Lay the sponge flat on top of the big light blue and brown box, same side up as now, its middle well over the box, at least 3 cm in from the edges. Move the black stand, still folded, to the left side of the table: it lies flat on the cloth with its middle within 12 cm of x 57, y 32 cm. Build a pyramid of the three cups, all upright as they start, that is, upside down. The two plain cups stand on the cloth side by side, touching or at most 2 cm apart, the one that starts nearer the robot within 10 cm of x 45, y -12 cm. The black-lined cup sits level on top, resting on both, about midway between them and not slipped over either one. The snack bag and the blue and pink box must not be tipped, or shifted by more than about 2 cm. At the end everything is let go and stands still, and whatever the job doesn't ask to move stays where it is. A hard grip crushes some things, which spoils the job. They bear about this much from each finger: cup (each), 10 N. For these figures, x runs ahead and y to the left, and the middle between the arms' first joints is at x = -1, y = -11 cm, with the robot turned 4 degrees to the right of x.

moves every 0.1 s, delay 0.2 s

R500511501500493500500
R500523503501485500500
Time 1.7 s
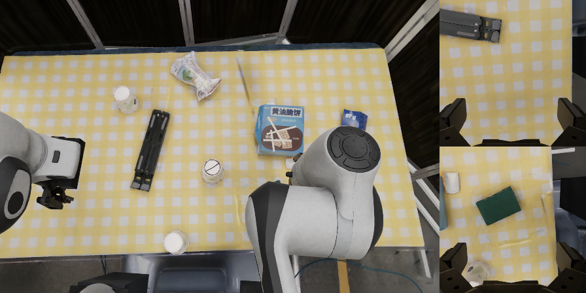C573 R540686275499600496491496400085e533596161 L415683284501600497495497400085e408597167

R501540504501469500500
R501555504500457499500
R502562503499448499500
R501563503499443500500
R501559504499440500500
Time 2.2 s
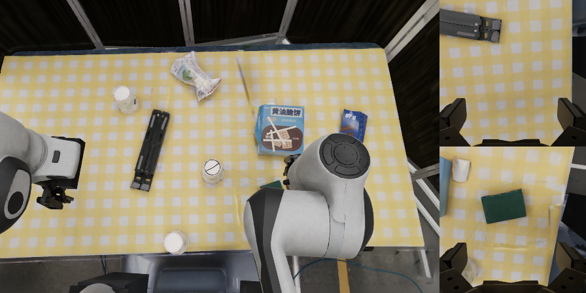C573 R541696277500600499528499404085e535595165 L415683284501600497495497400085e408597167

R501556504499439500500
R501554504500439500500
R501553504500439500500
R501555504499439500500
R501557503499440500500
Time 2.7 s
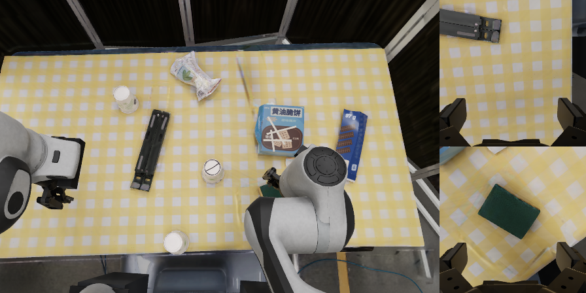C573 R541716279500600501587501451085e541591179 L415683284501600497495497400085e408597167

R502558504499444499500
R502559504499449498500
R503552503498460498500
R503545502498470498500
R502530501498482498500
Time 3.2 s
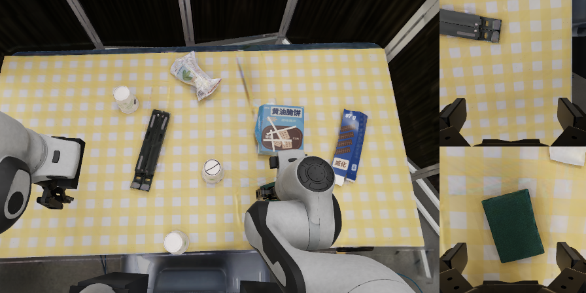C573 R541734281499600502598501518085e542590197 L415683284501600497495497400085e408597167

R502517502499490499500
R501508503499496500500
R501503503
R501501502
R501502501
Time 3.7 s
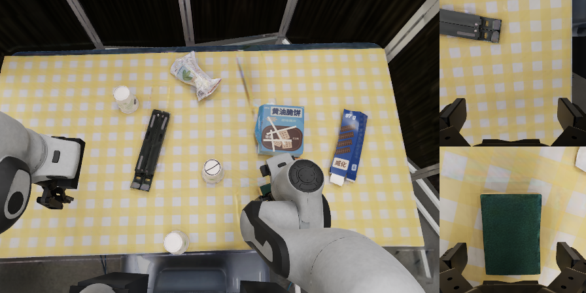C573 R541741281500600500595500532085e539590209 L415683284501600497495497400085e408597167

R500502500
R500502500
R500502500
R500502500
hold
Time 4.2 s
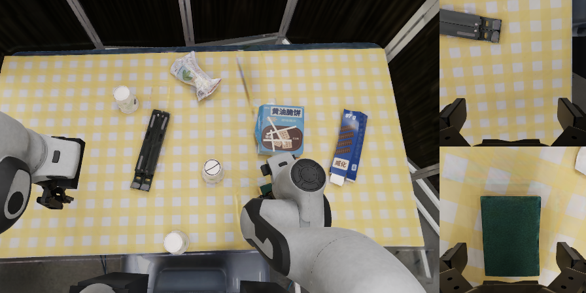C573 R541741282499600500595501532085e539591209 L415683284501600497495497400085e408597167

hold
hold
hold
hold
hold
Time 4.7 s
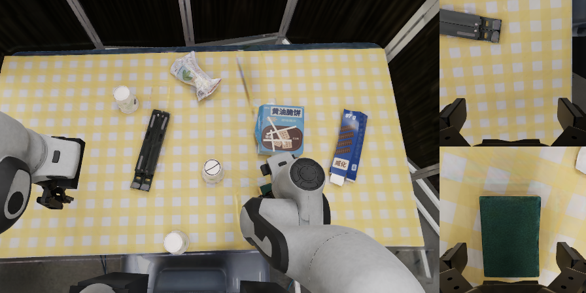C573 R542742282500600500595501532085e538591211 L415683284501600497495497400085e408597167

R499506500
R499513501
R499524501
R500534502
R502534501
R502530502499498496500
R502521503499499497500
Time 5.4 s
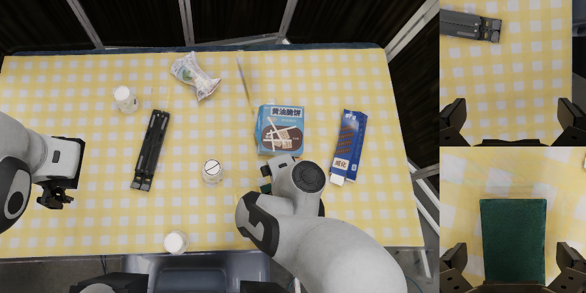C573 R541748281497600500595503532085e535592218 L415683284501600497495497400085e408597167

R501512504
R501505503
R502501503
R502499502
R501499501
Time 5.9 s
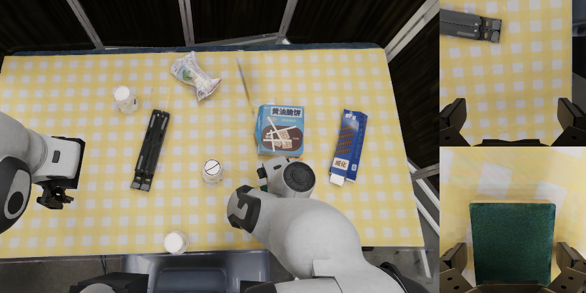C573 R541754282500600498595501532085e529596227 L415683284501600497495497400085e408597167

hold
hold
R500499500501500500460
R500499499501500500460
R500500499500499500460
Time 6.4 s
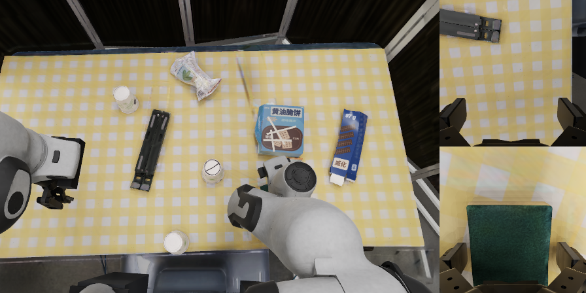C573 R541754282500600499595501532082e530596227 L415683284501600497495497400085e408597167

R499500498500499500460
R499500498500500500460
R499500498500500500460
R499495498500500500460
R499489498
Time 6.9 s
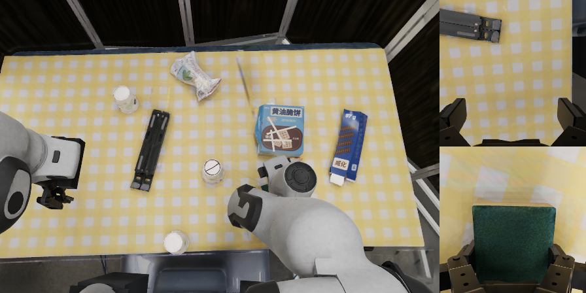C573 R541754283500600500594500533059e530596226 L415683284501600497495497400085e408597167

R499476498
R499463497
R496457496
R493454495501502503490
R492465494501502503490
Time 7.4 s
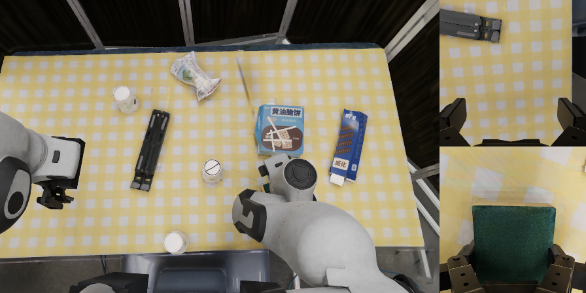C573 R543748284502600499594498535059e533594221 L415683284501600497495497400085e408597167

R494477494501502502490
R498488493
R502495493
R503498494
R503498496
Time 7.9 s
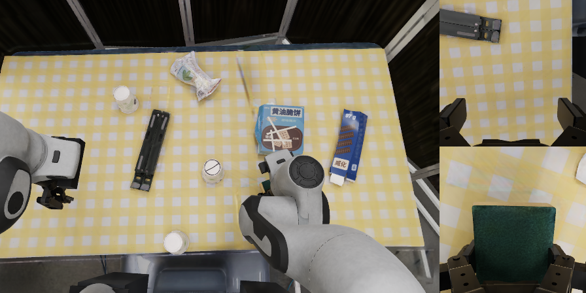C573 R540740283499600501594501535059e539591210 L415683284501600497495497400085e408597167

R503497497
R501497498
R499496499
R497497500
R497498500
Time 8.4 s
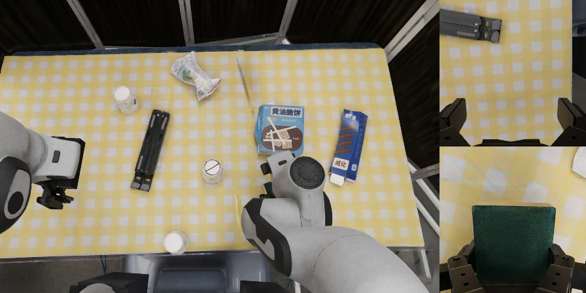C573 R542740282500600500594500533059e540590209 L415683284501600497495497400085e408597167

R497500500
hold
hold
hold
hold
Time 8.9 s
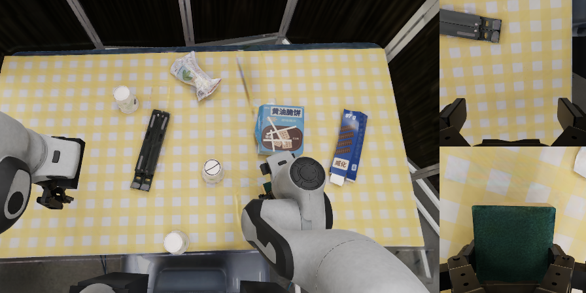C573 R541740282500600500594500533059e541590208 L415683284501600497495497400085e408597167

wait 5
R502492507 L504510506500496500495
R503483513 L509519512500492500495
R506479538 L519540525500480500500
R509477561 L528559535499469500500
R511480582 L535575543498457500500
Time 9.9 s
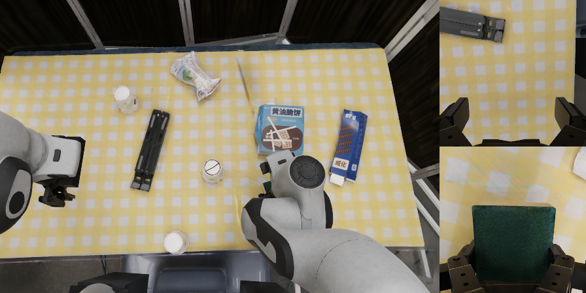C573 R542738284500600500594500533059e540591209 L416685287501600500502500400080e409596172

R513487594 L537584547497449500500
R516497600498498498490 L536587549496443499500
R517504602497498497490 L536585550496440498500
R513514595496497498490 L537582552496441497500
R510520587496497499490 L537579554497443497500
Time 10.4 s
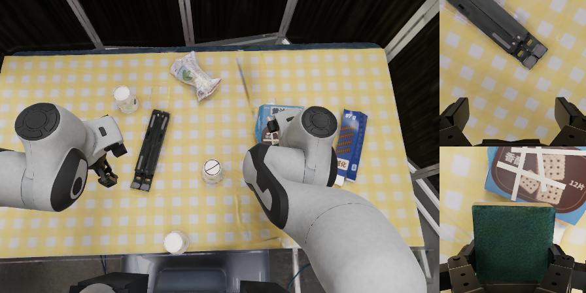C573 R545727314499600503595500530059e534594220 L428711301499600502560503420080e414591197

R506521560497497500490 L526559542497460498500
R504529539497497501490 L523554539498468499500
R500534523498497502490 L521552538498471500500
R497532513498497503490 L518543534499477501500
R496529509499498503490 L517539529499483501500
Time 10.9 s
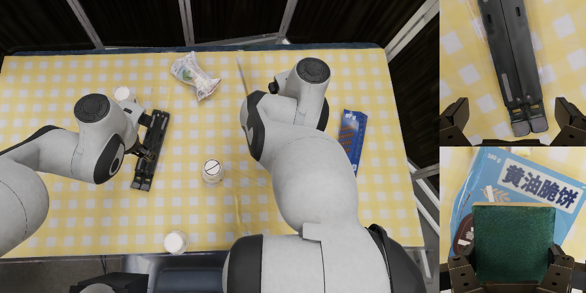C573 R549733335503600500595497531059e526603239 L438733315501600500593499464080e414594229

R496520509500498503490 L512528520499490500500
R496514509501498503490 L506518513500494501500
R496509509501498504490 L501510508
R496507508502498504490 L499505506
R496508508501498504490 L499504505
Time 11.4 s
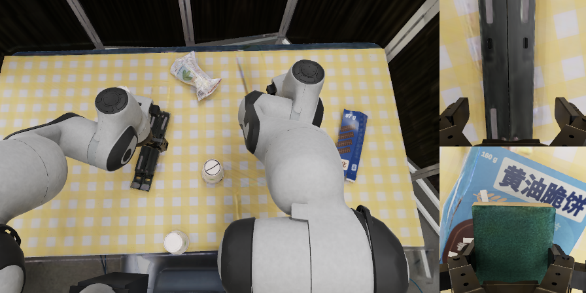C573 R549738336503600499595498531059e525606244 L442742321502600499598498478080e414599242

R496508507501498503490 L499504504
R497508506501498502490 L500504503
R499506505 L501504502
R500504503 L501504502
R500502501 L501503502
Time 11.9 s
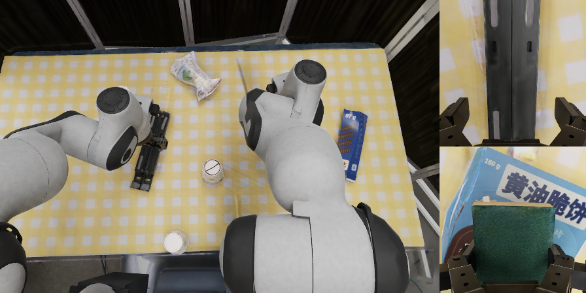C573 R548739337500600500595500532059e526607245 L442742322500600500598500479080e414599242

L500502501
hold
R500498499
R500498499
R500498499
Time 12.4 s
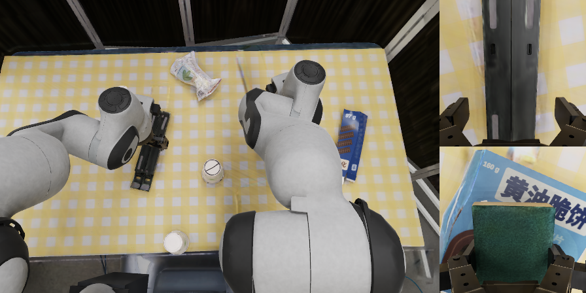C573 R548740338500600500595500533059e525608246 L442743322500600500598500479080e414600244

R500498499
R500498499
R500498499
R500498499
R500498499500500501527 L500505501
R500498499500500501527 L499511502
R499498499500500501527 L499521502
R499498499500500500519 L500530501
R499487499500500500508 L501530501
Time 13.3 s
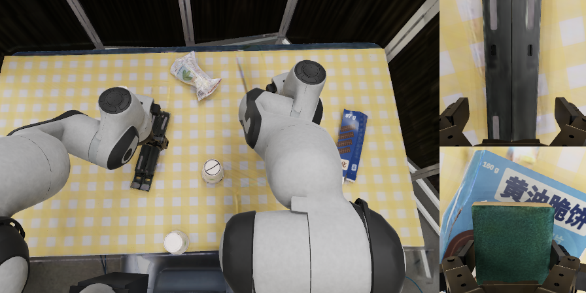C573 R548740338500600500595500533077e526607246 L441744323500600500598500479080e414601245

R499477498 L502527501
R510459497 L503519502
R522444495 L502511503
R537441494 L502505503
R545444493 L501503503
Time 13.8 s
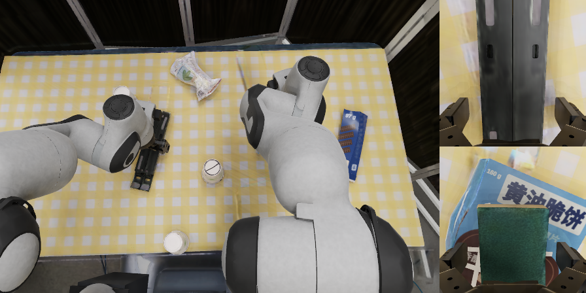C573 R548732339498600501594501533085e528605242 L441753322500600500598500479080e415604250

R541459493498500498500 L501502502
R533473493497499497500 L500502502
R520489494497499497500 L500502501
R511498496497499496500 L500502501
R506503496497498496500 L501502501500501500477
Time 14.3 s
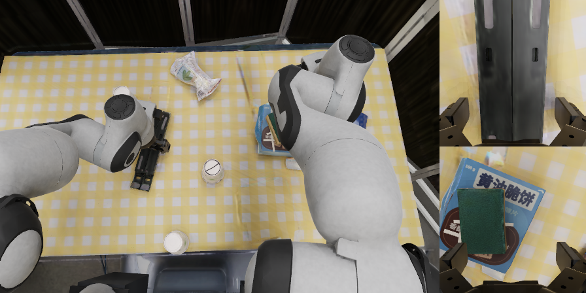C573 R561715338496600503595503532085e533599235 L442753323500600500598500479080e415605251

R505503496497498496500 L501502500500501500477
R505503496497499496500 L501501500500501500480
R505503496497499496500 L500501500500500500495
R503503497497500497500
R502503499498501498500
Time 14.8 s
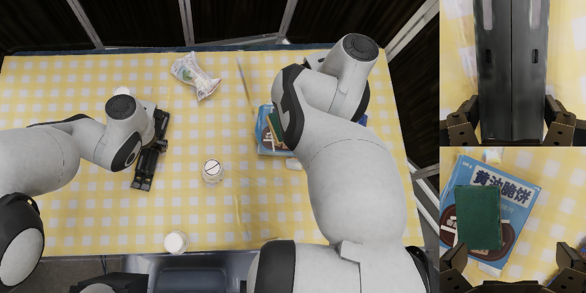C573 R562715338498600502594501533085e533599234 L442753323500600500598500478058e415605251

R501502500 L500495500
R501502502 L500489500
R501502502 L500476500500500499460
R501501502 L500463500500500499460
R502500502 L499455498499500500460
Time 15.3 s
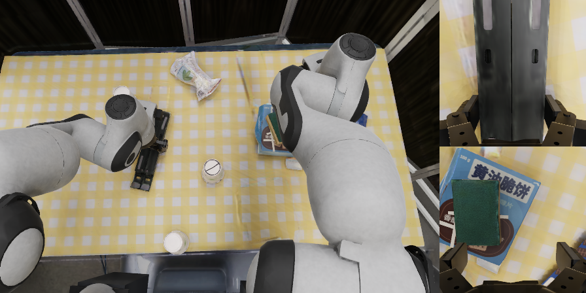C573 R562715337499600500594501533085e533599235 L442753324500600500598500479058e415604250

R501500502 L499450495
L499457493
L499468491
L499479490498501498490
L499486488498501497490
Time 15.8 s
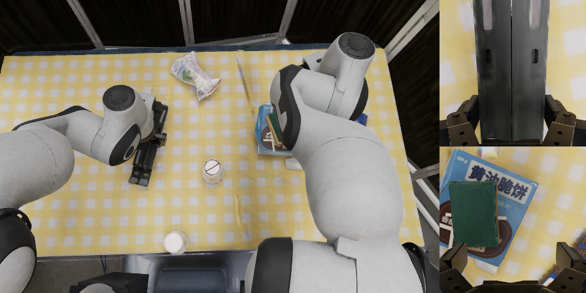C573 R563716338500600500595500532085e533600235 L442743326498600501598502479058e415601246

L499489488498501497490
L500489488498501497490
L499488489
L498489492
L499491494
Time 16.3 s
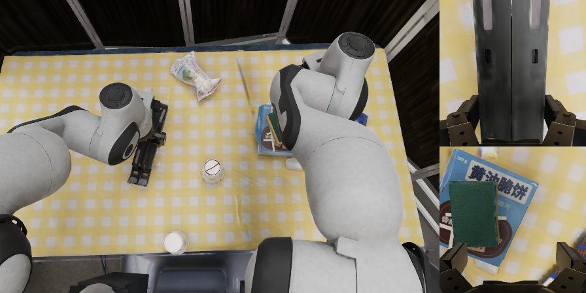C573 R563716338500600500595500532085e533600235 L442742325500600500598500479058e415600244

L499495497
hold
L501503501
L502504502
L502504503
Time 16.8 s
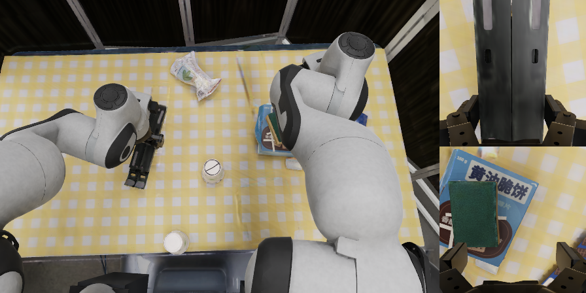C573 R563716338500600500595500532085e533600235 L441739322500600500598500478058e414598240

L502504503
L502504503
L502504503
L502504503
L502503503
L502503503
L502502504
L502501504
L501500504
L501500502
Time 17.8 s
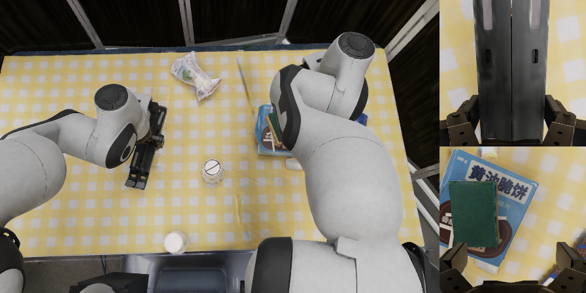C573 R563716338500600500595500532085e533600235 L441740322500600499598499478058e414598241

hold
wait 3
L498488500
L496477500
L482458504
L467442505
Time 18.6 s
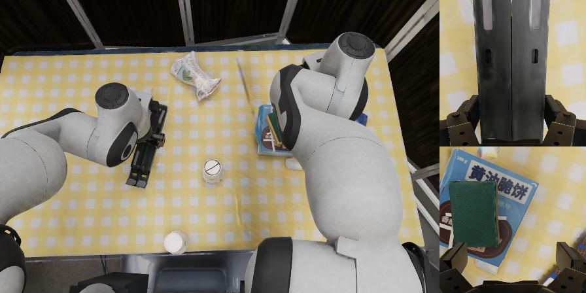C573 R563716338500600500595500532085e533600235 L442739324501600500598499479058e414598240

L441442510
L421449513
L408469514
L405487514
L408502515
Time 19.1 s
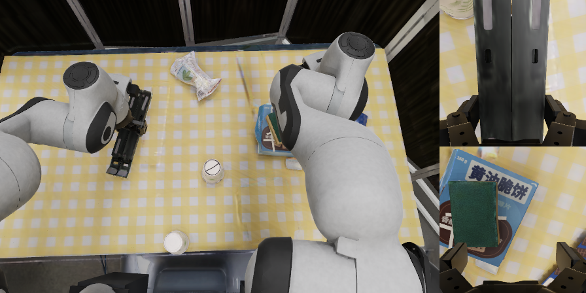C573 R563716338500600500595500532085e533600235 L424724330501600502598499478058e411595234

L413509516
L417516520
L418520523
L421529525
L422537526
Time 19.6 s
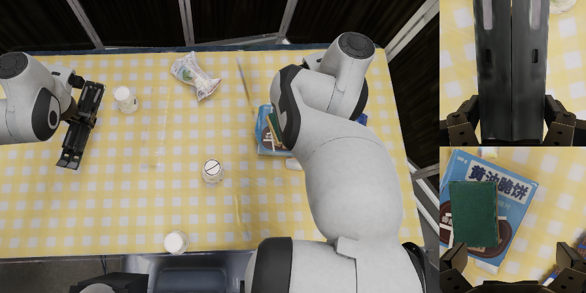C573 R563716338500600500595500532085e533600235 L389726336500600502598501479058e403598238

L437548522
L451556520
L472554514
L487547510
L496532508
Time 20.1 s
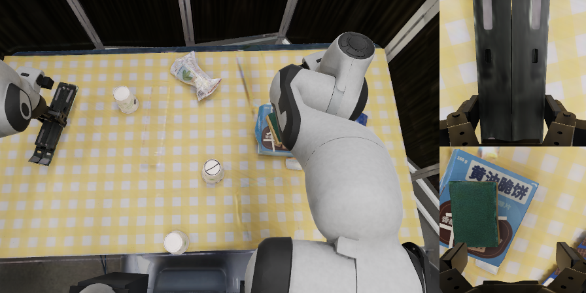C573 R563716338500600500595500533085e533600235 L365742341500600500598500479058e394607251

L498519506
L498506505
L498498504
L498495503
L499495502
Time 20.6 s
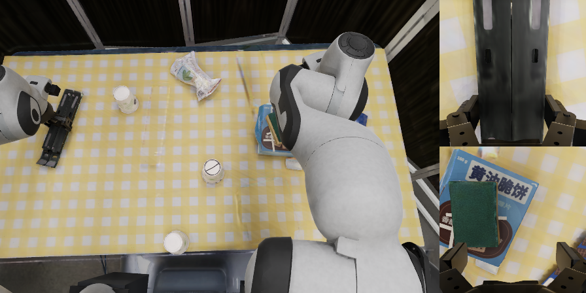C573 R563716338500600500595500533085e533600235 L365753342500600499598499479058e391613258

L499496500
L499497499
L500497498
L500498498
L500498497
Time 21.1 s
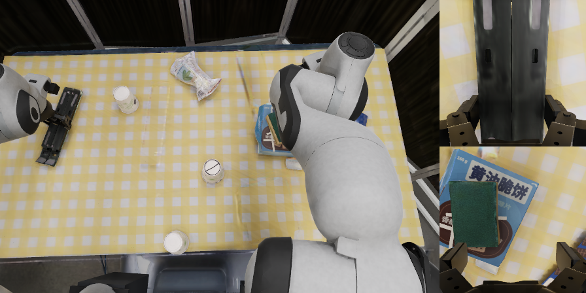C573 R563716338500600500595500533085e533600235 L364752343501600500598499478058e391614258

L500498497
L500498497
L500498497
L500498497
L500498498
L500498498
L500498498
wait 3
